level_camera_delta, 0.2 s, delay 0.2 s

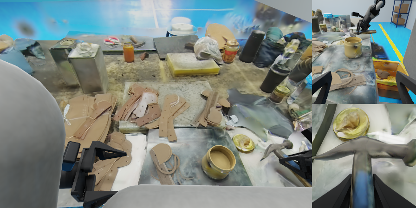R 437 491 230, -38 76 53, 90 17 40, 28. L -81 376 145, 99 8 8, 8 0 -100, 89. Base. Camera 542, 1 71 71, 100 -1 0

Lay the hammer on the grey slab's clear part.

R497491499499500500472 L500500500500500500501 B500500500
